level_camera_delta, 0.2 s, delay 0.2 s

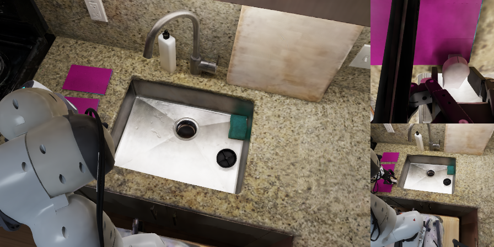R -320 1002 429, 33 94 -7, 20 1 98, 42. Camera 1023, 0 89 46, 100 0 0

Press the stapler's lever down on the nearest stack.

R496466499501499506499
